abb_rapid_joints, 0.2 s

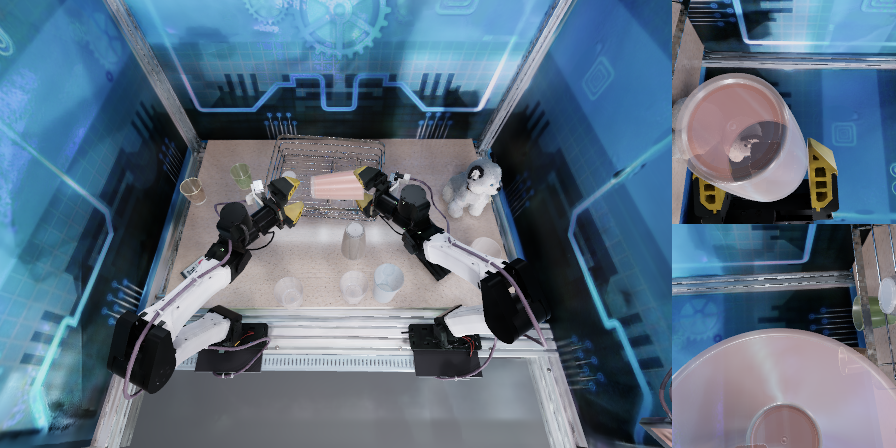R joints 29 79 42 33 -17 89, 354 -50 266, 69 72 -6, -5 -4 -100, 82. L joints -23 58 32 27 23 -91, 302 105 288, 70 -72 -1, 1 0 100, 93. Camera -170 1 957, 50 1 -87, 1 -100 0
T_ROB_R: MoveAbsJ [29.3,78.6,41.8,32.7,-16.6,89.1], vmax, fine, tool0;
T_ROB_R: g_MoveTo 82.3;
T_ROB_L: MoveAbsJ [-23.0,58.4,31.5,26.7,22.6,-90.8], vmax, fine, tool0;
T_ROB_L: g_MoveTo 92.8;

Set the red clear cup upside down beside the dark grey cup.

T_ROB_R: MoveAbsJ [29.1,77.8,43.7,33.5,-16.2,89.7], vmax, fine, tool0;
T_ROB_R: g_MoveTo 72.1;
T_ROB_L: MoveAbsJ [-23.3,58.7,31.4,27.6,22.1,-90.7], vmax, fine, tool0;
T_ROB_L: g_MoveTo 93.0;
